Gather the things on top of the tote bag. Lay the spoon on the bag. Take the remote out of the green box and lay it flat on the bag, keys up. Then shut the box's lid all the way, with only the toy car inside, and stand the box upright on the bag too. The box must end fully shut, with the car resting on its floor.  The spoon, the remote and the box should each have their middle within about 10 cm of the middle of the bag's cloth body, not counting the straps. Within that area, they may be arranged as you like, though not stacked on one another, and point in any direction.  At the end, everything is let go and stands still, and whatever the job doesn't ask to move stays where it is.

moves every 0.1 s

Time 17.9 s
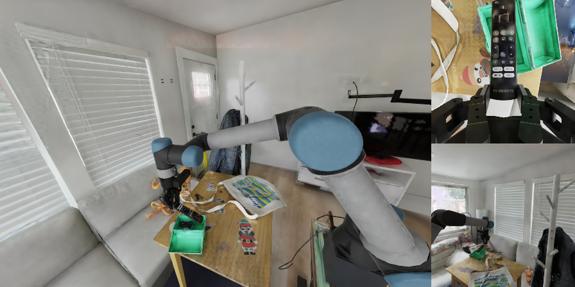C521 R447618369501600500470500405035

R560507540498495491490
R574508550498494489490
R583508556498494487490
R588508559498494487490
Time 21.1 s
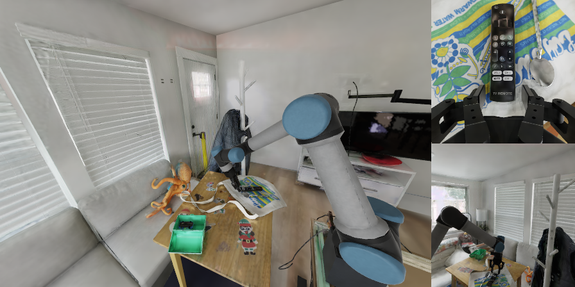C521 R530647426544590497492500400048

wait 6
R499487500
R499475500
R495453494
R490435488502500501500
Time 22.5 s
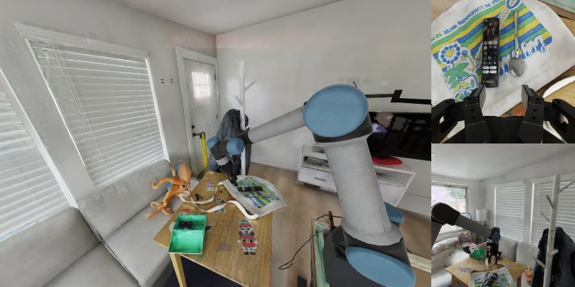C521 R522629416541591506494509401048

R439485420520495510494
R438489417521495510494
R437491416521495510492
R437492415521495511490
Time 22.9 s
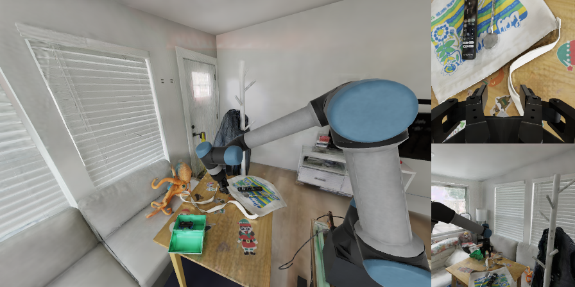C521 R507625397533592523497525403042

R437492415521495511495
R437492414521495511500
R436493414521495510500
R435493415521495510500
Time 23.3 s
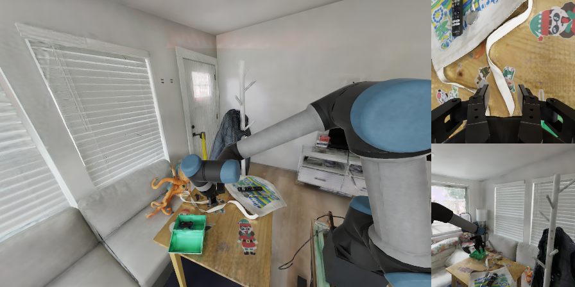C521 R492623377524588540498542409038

R435493415521495510500
R435493415521495510500
R435493414521495510494
R435493414521494510494
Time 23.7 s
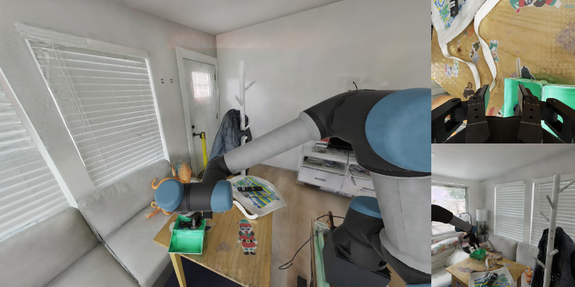C521 R478621359516582554498555417038

R440501417520495510493
R445509421520495509490
R459527433518496506500
R471542444516497504500
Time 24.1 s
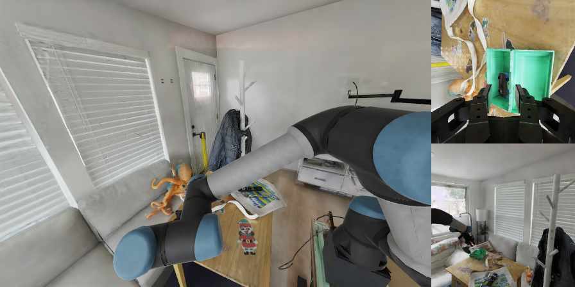C521 R463622338507572569496570428029

R483545459513498502500
R490543470510499501500
R495532481506500500500
R497521489504500500500
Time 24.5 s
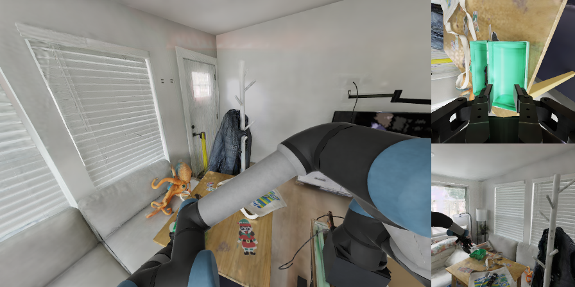C521 R460631331505565576496576435027

R498513494
R499508496
R499505497
R499504498
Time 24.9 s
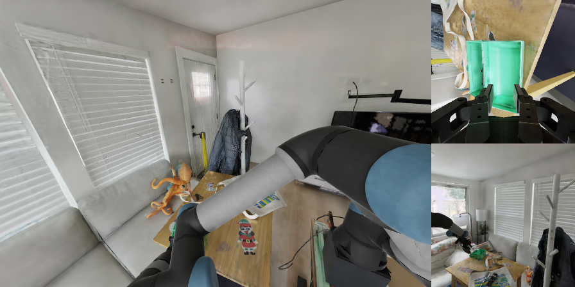C521 R460633330505564576496577436027

R500503498
R500502499
hold
hold
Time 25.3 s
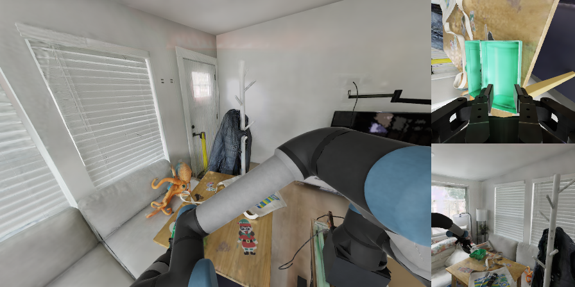C521 R460634329505564577496577436027

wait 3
R500510504
R500520507
R501530512
R501537516
R502538519
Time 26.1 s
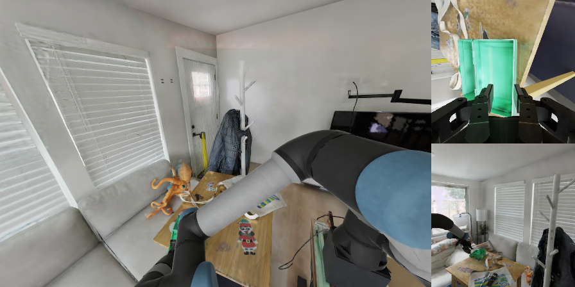C521 R460639331505564577496577436027

R502537521
R503529523
R503521524
R504514524
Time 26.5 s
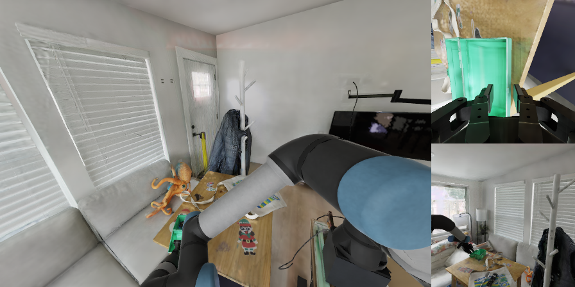C521 R460646336505564577496577436027

R504509523
R503499513
R502491504
R501481497
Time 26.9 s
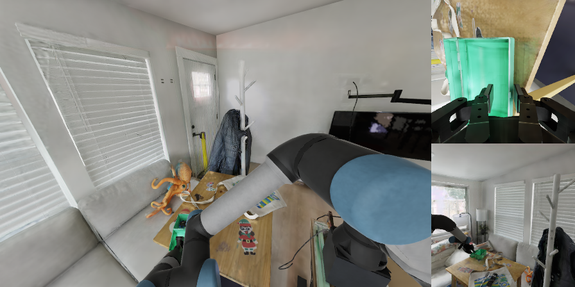C521 R460647340505564577496577436027

R501473492
R500466492
R499462492
R499460496
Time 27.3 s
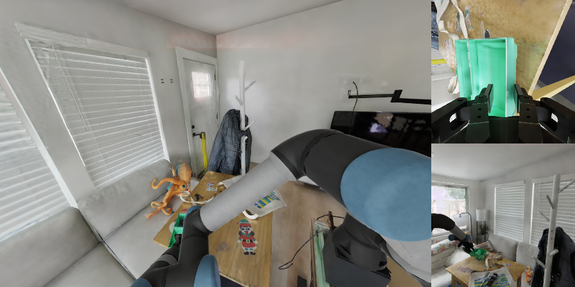C521 R460641338505564577497577436027

R499459499
R500462502
R500465505
R500474504
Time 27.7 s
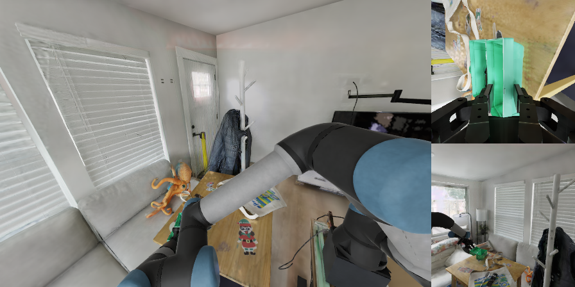C521 R460633338505564577497577436027

R500482504
R500488503499500500473
R500492502500500500473
R500494502500500500473
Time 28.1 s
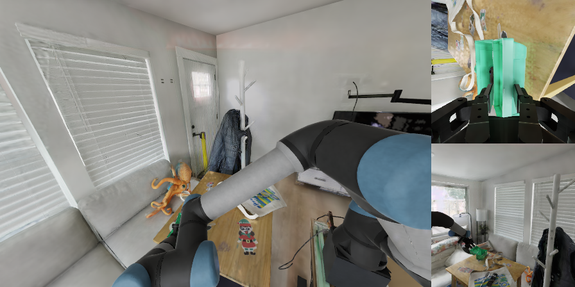C521 R461630338505564577497577436027

R500495501
R500496501500500501485
R500497501500500501485
R500498501500500501485
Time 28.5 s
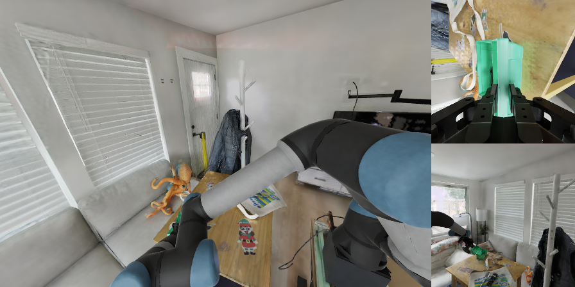C521 R460629339505564577496577436014

hold
hold
hold
R501502500
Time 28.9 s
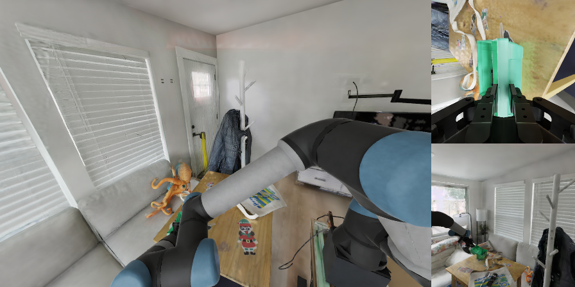C521 R460628339505564577496577436014

hold
R500496502492500500490
R500491505485500500490
R500483509474500501490
R500477513466500502490
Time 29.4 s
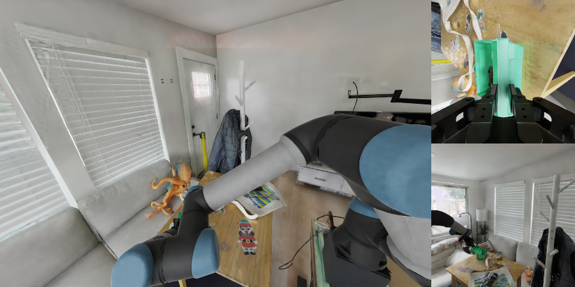C521 R461627340505572569496569428014

R501475517460500503490
R501474520457500503490
R501476523456500503490
R501478524455500504490
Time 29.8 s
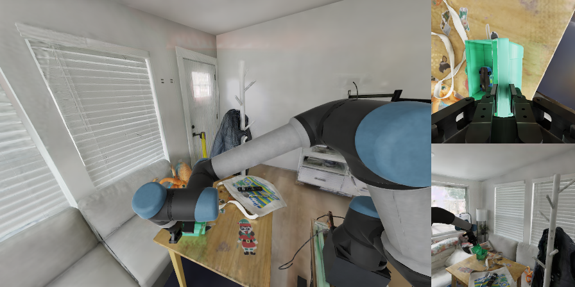C521 R461621345504591541494541409014

R501481526455500504490
R501483527454500504490
R501486529454500504490
R500488530454500504490
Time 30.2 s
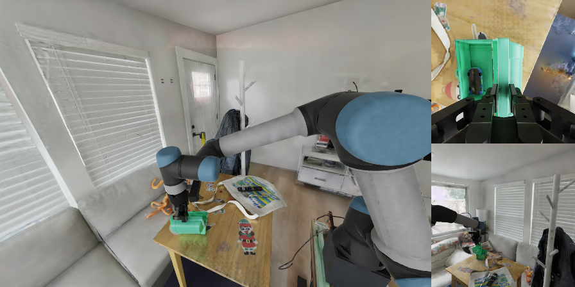C521 R462618351502600509494509401014

R500492531454500504490
R499494531454500504490
R499499531454500504490
R499503532454500504490
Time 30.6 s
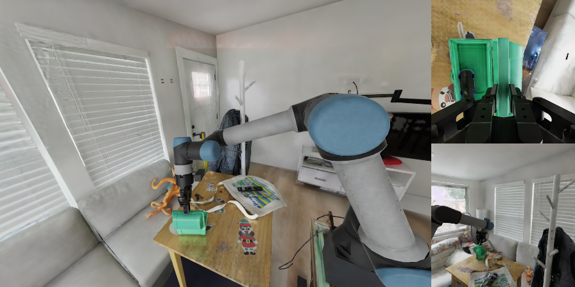C521 R462617358499596471494471405014

R499508531455501504490
R499511531455501504490
R499511527463501503490
R499510524471501502490
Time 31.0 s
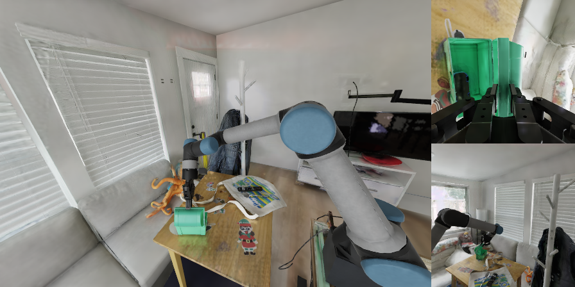C521 R463619365497578438496438422014

R498507519481501502516
R498506515489501501516
R498506509505501500523
R498506504518501499523
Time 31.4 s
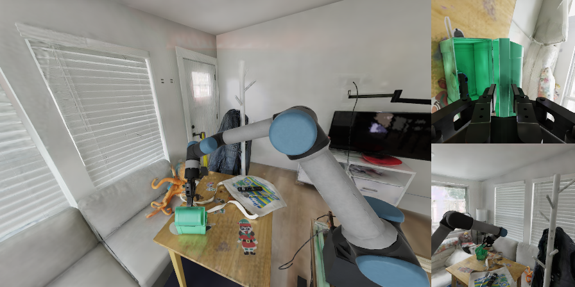C521 R463621370496570428496428431025

R498507500530500498526
R498506496537500498516
R498506494542500498523
R498506493544501498521
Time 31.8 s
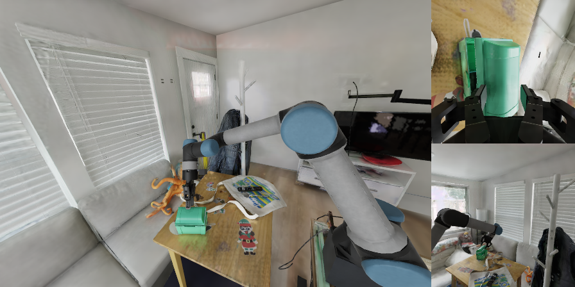C521 R463623369497584447495447416045

R498508493545501498532
R498509492545501498531
R498508493538501498528
R498506494532501499526
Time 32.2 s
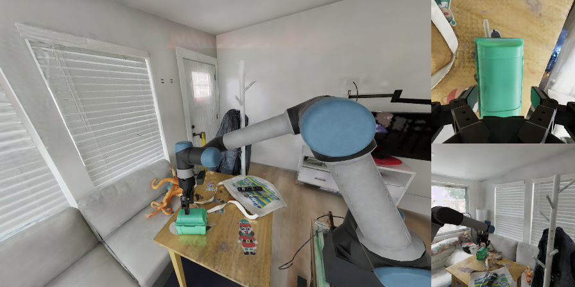C521 R462625368500599485494485401074

R499504495522500499515
R499502497513500500508
R499501497507500500500
R499500498503500500500
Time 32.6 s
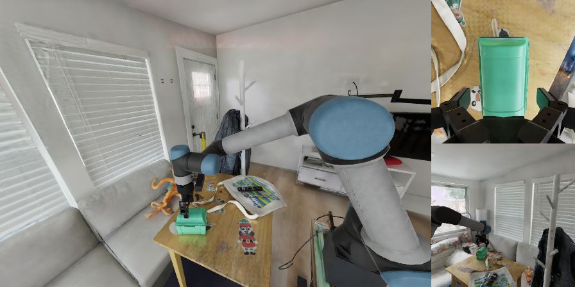C521 R462626367500600499494499400085

hold
hold
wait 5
R502507501
R505515501
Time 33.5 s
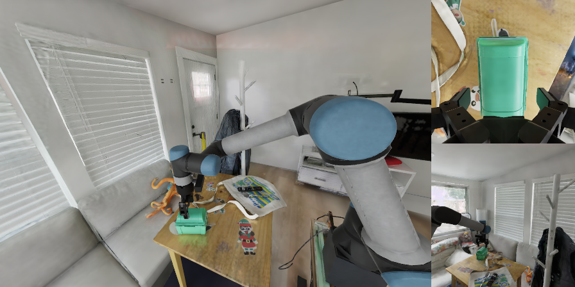C521 R462626367500600500494500400085

R504525501
R504534501
R503539501
R503541501
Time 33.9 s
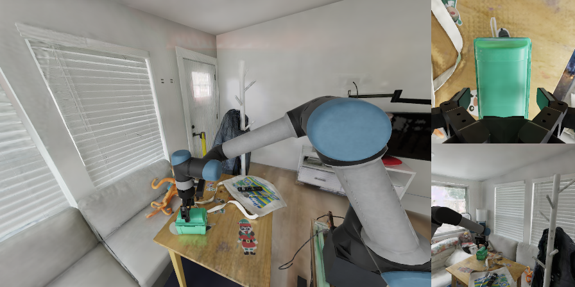C521 R463632367500600500494500400085

R502537501
R502533500
R502528500
R502525500
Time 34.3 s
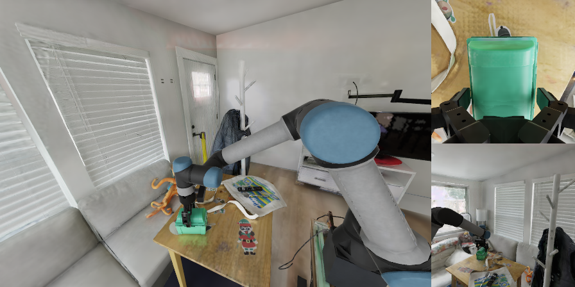C521 R463639367500600500494500400085

R502519500
R502514500
R502510500500499499460
R502507500500499499460
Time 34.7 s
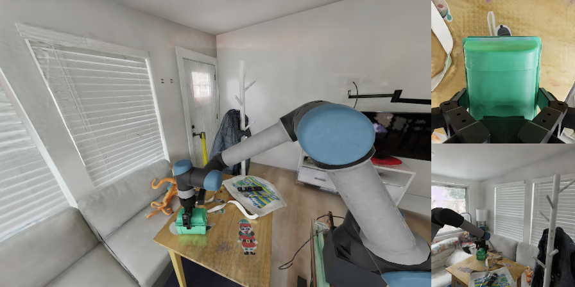C521 R463642367500600500494500400085

R502505500500499499460
R502503501
R501492501500500500460
R501482500500500500460
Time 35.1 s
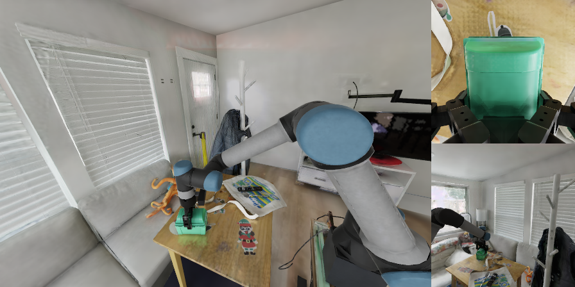C521 R463643367500600500495500400074

R501468500500500500460
R500454501
R499452501
R498454501
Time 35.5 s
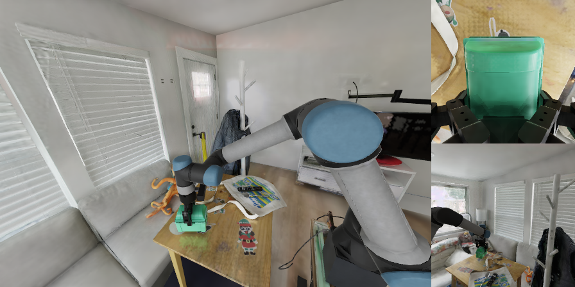C521 R464636367501600500495500400074

R498465501
R498474501
R498482501
R498487501
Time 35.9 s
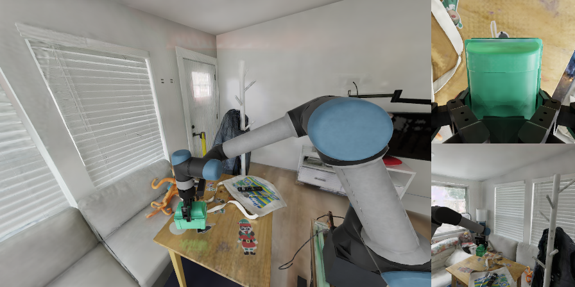C521 R464631367501600500495500400075

R498490501
R498494501
R499497501
hold
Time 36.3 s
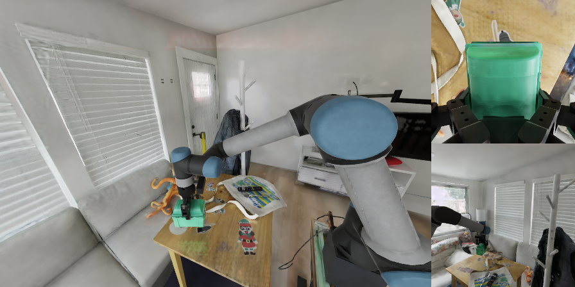C521 R463628367500600500495500400075

hold
R500503500
R500503500
R500503500
R500503500
R501503500
R501503500
R501502500
R501502500
hold
R511501508
R521501516
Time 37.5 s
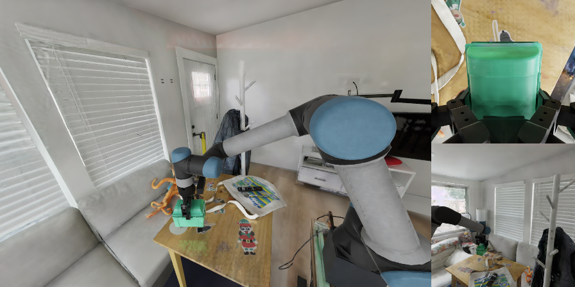C521 R464629368500600500495500400075

R539500532
R553497545
R564496554
R571495560
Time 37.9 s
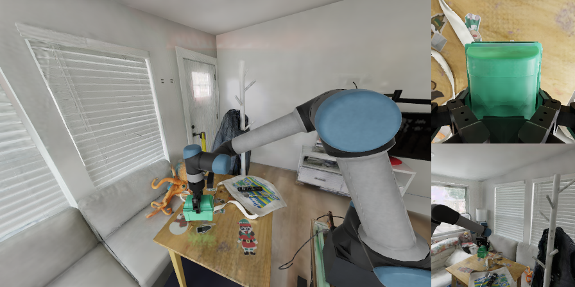C521 R475629377501600500494500400075

R575495563500501501490
R577495564
R577495565
R578495565
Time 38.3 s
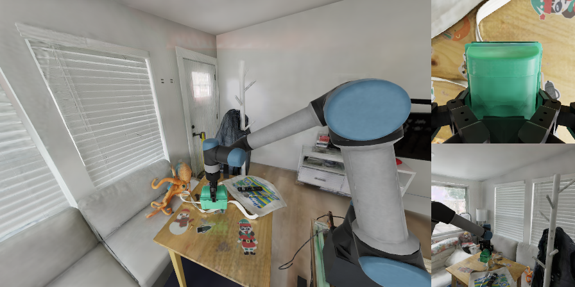C521 R494629393500600499494499400075

R578495565
R578496565
R578496564
R578496564
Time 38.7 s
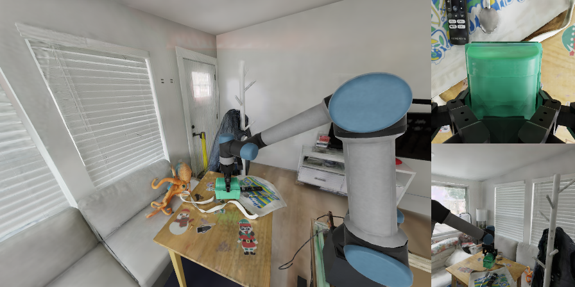C521 R510629407500600499493499400075

R578496565
R578496565501501500490
R578496565
R578496565
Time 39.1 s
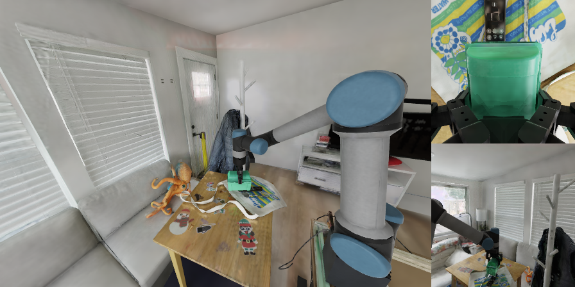C521 R529629422500600499493499400075

R575497563
R573499561
R556512547
R541525534
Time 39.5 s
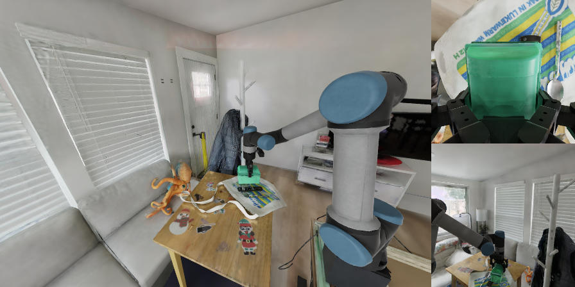C521 R548630438500600500492500400075

R525530520
R514531511
R507527505
R503523503
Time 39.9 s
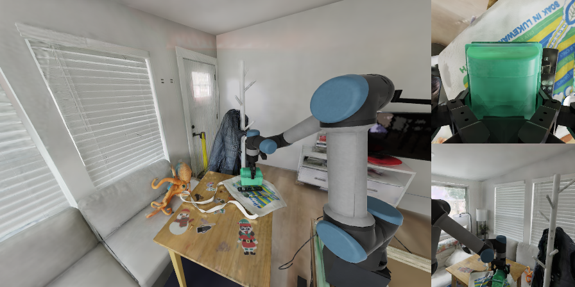C521 R553637442500600500492500400075

R501516501
R501510501
R500505500
R500502500
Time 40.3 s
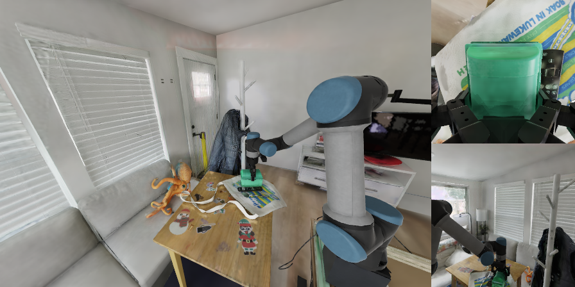C521 R553640442500600500492500400075

hold
hold
R500500500500500500514
R501500500500500500510
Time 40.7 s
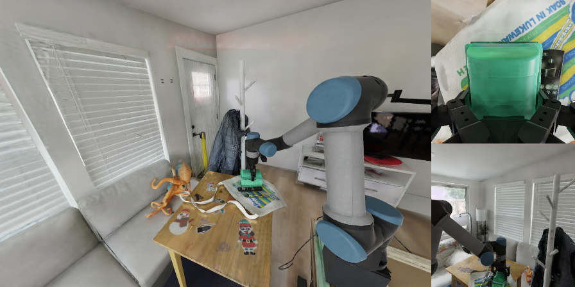C521 R553640442500600500492500400075

R501500500500500500510
R501500500500500500510
R500490500500500500509
R500480500
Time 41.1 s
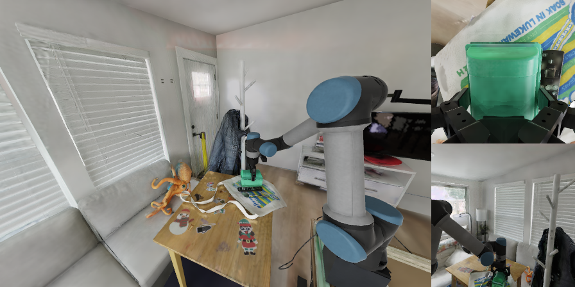C521 R553640442500600500492500400085

R500468501
R499459502
R499448502
R499441502
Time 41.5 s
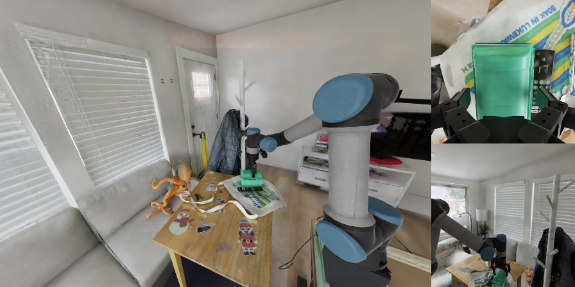C521 R553633442501600499492499400085

R499432502
R499425501
R499432501
R499440501
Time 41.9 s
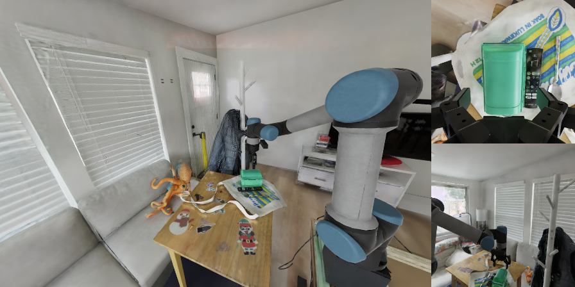C521 R553616442501600499492499400085

R499458501
R499472501
R499483501
R499490501
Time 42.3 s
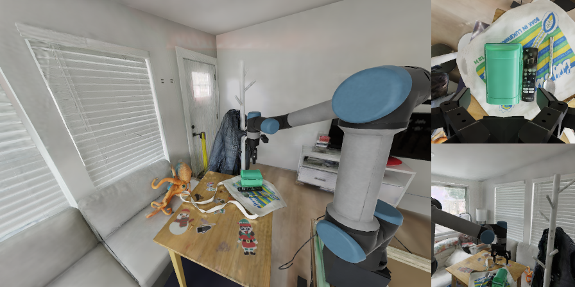C521 R553609442501600499492499400085

R499493501
R500495501
R500497501
hold
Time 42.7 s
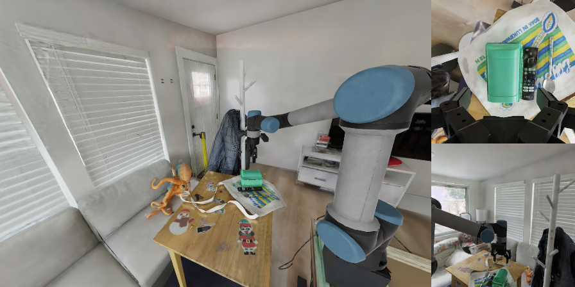C521 R553608442500600500492500400085

hold
hold
hold
hold
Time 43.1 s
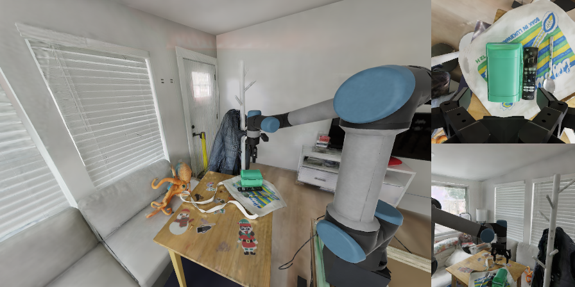C521 R553607442500600500492500400085

hold
hold
hold
hold
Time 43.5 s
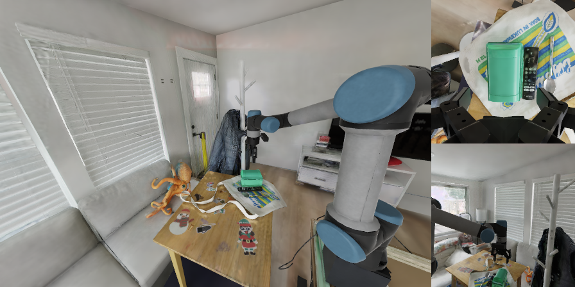C521 R553607443500600500492500400085

hold
hold
hold
hold
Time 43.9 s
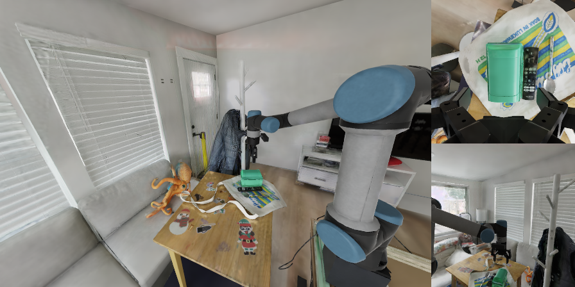C521 R553607442500600500492500400085

done
